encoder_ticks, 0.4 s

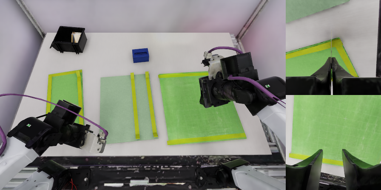R joints 15 69 63 -53 0 0, 260 -232 170, 50 14 -86, 27 -96 0, 35. L joints -26 53 37 -59 5 80, 161 248 75, 18 -20 -96, -94 26 -23, 0. Camera 3 8 709, 45 -1 -89, -1 -100 1
2215,2830,2764,1444,2048,2048,35,1751,2649,2468,1373,2103,2954,0

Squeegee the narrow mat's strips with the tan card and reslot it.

2215,2830,2764,1444,2048,2048,36,1730,2629,2548,1209,2093,2896,0
